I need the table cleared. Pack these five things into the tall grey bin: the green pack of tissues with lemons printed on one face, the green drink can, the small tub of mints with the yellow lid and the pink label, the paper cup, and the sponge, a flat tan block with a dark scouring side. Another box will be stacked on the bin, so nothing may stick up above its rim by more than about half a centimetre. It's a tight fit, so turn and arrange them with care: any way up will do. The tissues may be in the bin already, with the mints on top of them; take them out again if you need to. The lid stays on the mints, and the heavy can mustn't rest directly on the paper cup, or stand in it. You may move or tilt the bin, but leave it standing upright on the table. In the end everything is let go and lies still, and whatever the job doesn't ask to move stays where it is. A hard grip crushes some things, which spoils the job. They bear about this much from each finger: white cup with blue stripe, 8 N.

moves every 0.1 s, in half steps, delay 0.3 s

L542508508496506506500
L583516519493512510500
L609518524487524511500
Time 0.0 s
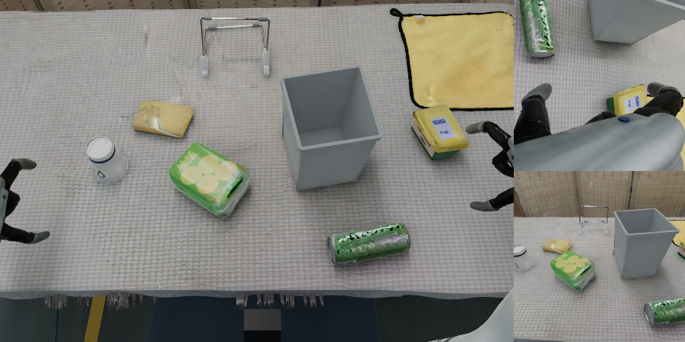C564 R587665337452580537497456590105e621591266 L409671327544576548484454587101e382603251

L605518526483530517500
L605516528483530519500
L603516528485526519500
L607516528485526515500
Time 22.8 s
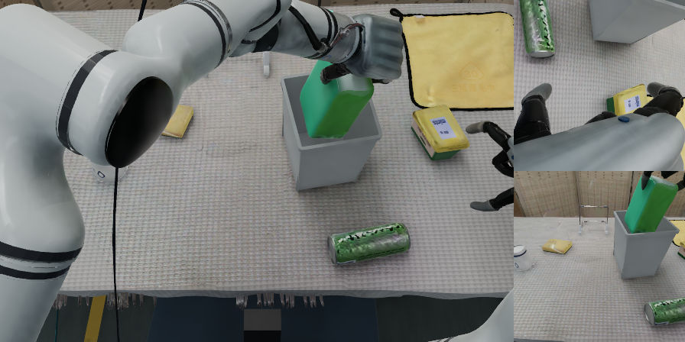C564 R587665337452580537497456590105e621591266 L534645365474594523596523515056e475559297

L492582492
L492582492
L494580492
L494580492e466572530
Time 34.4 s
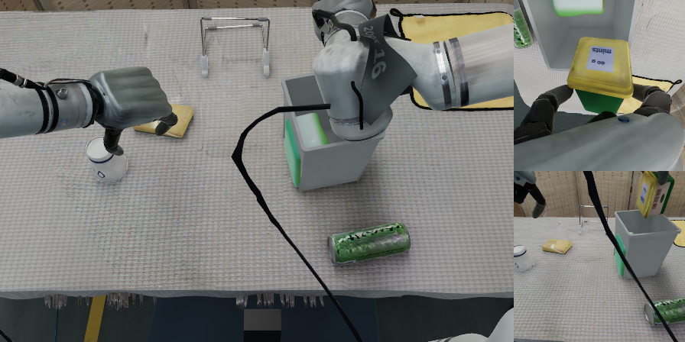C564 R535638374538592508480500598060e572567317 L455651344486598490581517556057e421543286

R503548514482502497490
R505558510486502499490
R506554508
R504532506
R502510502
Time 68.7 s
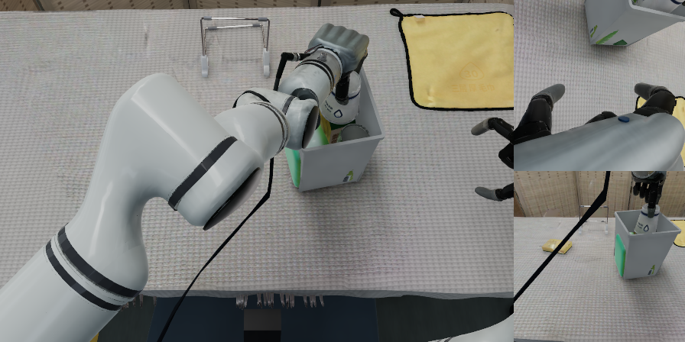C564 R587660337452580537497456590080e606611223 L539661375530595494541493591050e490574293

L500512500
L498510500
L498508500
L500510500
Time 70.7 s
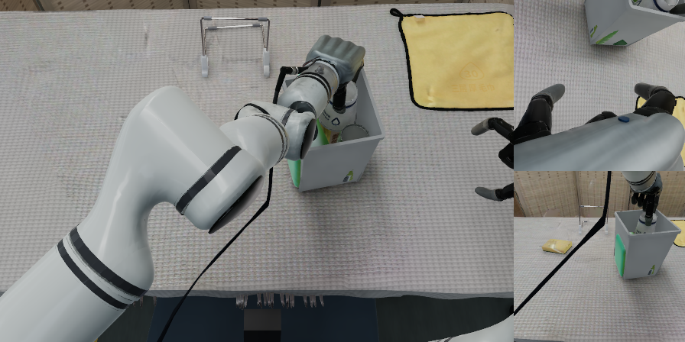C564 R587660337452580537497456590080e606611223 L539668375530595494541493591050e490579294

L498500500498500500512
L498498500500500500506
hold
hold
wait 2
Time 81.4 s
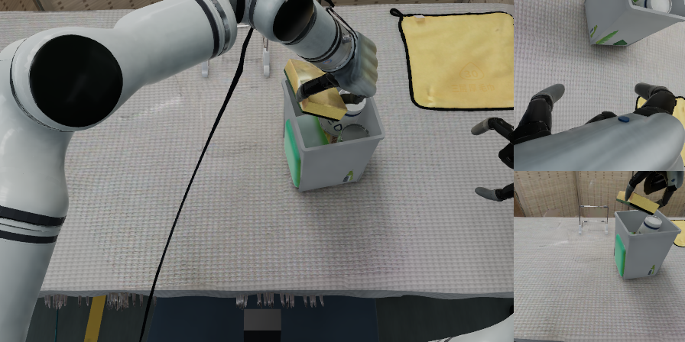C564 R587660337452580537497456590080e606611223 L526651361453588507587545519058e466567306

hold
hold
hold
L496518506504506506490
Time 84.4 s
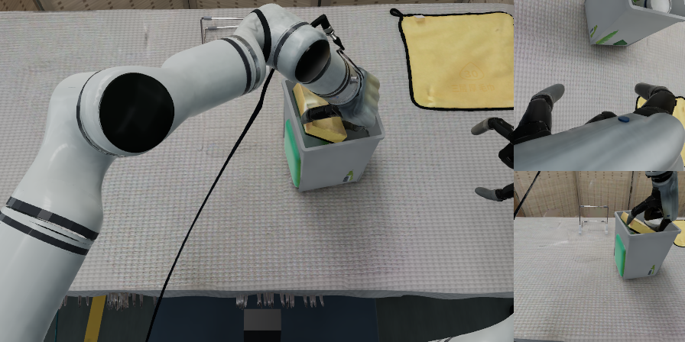C564 R587660337452580537497456590081e606611223 L528667361448584513585551512058e472578307

L500498502500500500523
L500500500500500500523
L500500498500500500513
L502500498500500500505
hold
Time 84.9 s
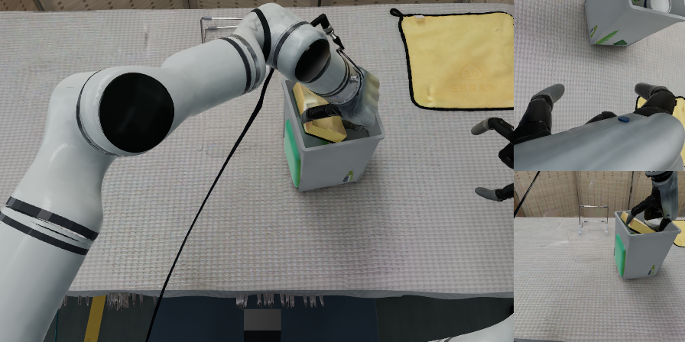C564 R587660337452580537497456590081e606611223 L528667361448584514585551513064e472578307

hold
hold
hold
hold
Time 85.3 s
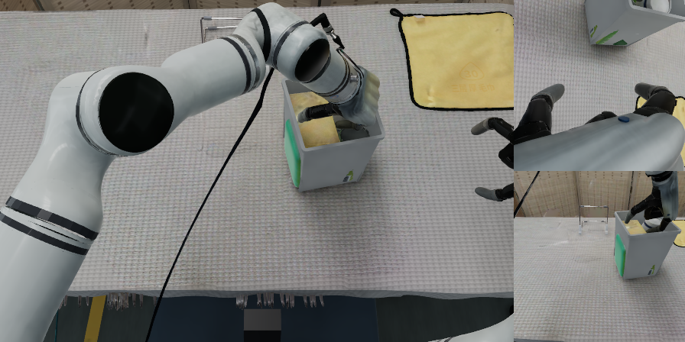C564 R587660337452580537497456590081e606611223 L528667361448584514585550513071e472577307

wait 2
L502474498
L504448496
L506422502
L504412500
L462438494
L421470484
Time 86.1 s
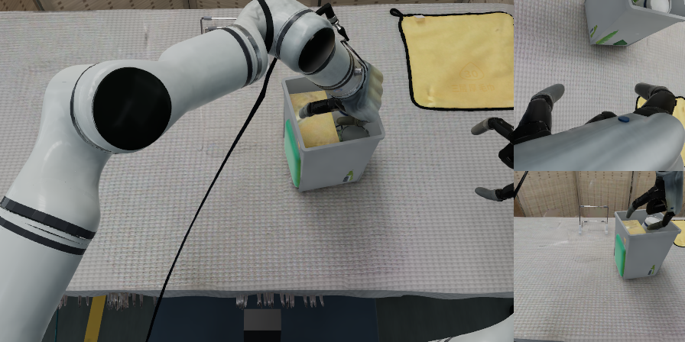C564 R587660337452580537497456590081e606611223 L528660360447584513585551513071e471573306

L393490482498490496500
L397486484497482490500
L397486484495482488500
L399490482495482488500e393472486
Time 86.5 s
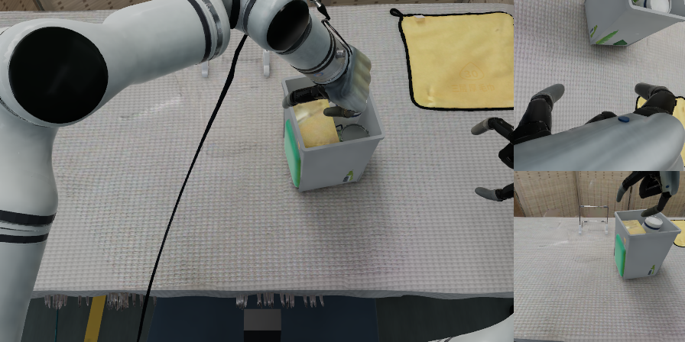C564 R587660337452580537497456590081e606611223 L518651357448585512585550513071e461562305

L399492482495482488500
L401490482495484488500
L401490480495480488500
L401490480495478486500
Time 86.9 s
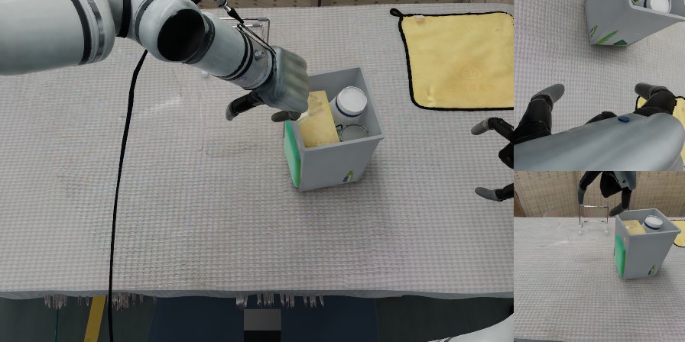C564 R587660337452580537497456590081e606611223 L497649352454589502587545522071e440554302

L413492483493478486500
L425494488493478488500
L446494491495484490500
L462496494496490494500
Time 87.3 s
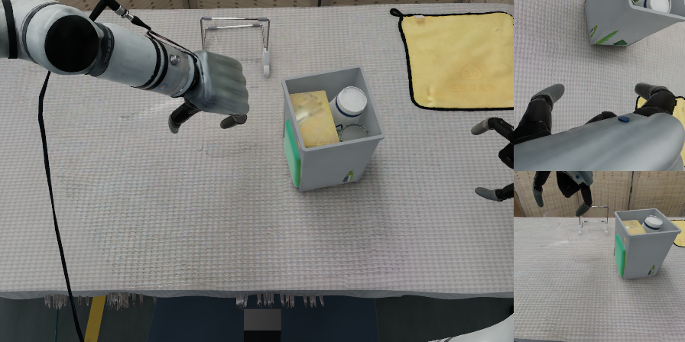C564 R587660337452580537497456590081e606611223 L474648348464593491587537533071e420552294

L482496497498494496500
L496498500
hold
hold
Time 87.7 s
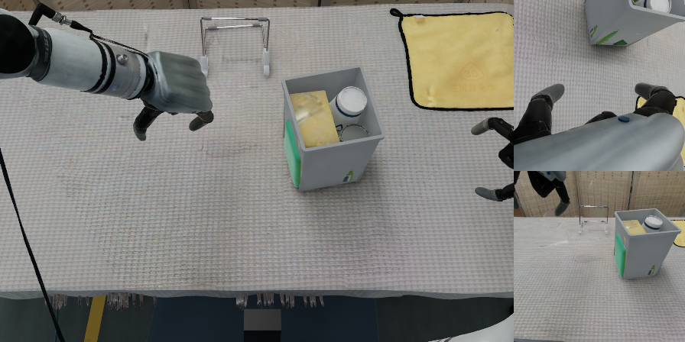C564 R587660337452580537497456590081e606611223 L466648346469594485585535539071e411553290

hold
hold
hold
hold
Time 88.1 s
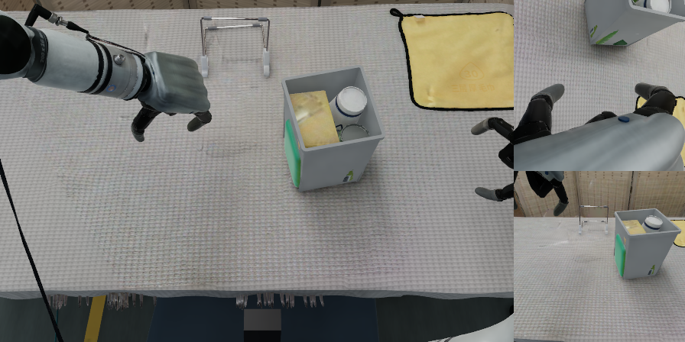C564 R587660337452580537497456590081e606611223 L466648346469594485585534539071e411553290

hold
hold
hold
hold
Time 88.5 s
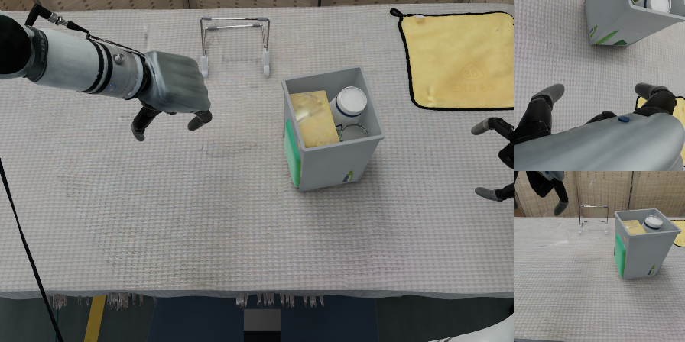C564 R587660337452580537497456590081e606611223 L466648346469594485585534539071e411553290

hold
hold
hold
hold
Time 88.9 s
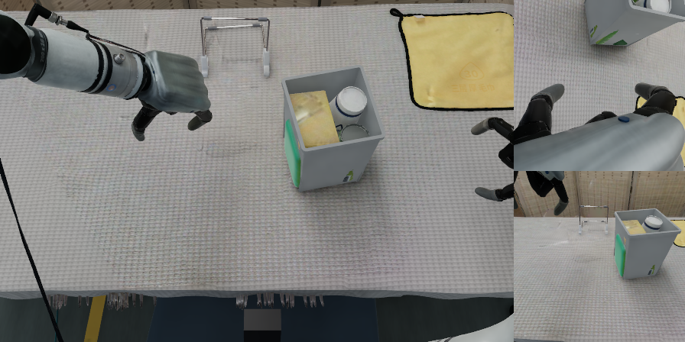C564 R587660337452580537497456590081e606611223 L466648346469594485585534539071e411553290

done
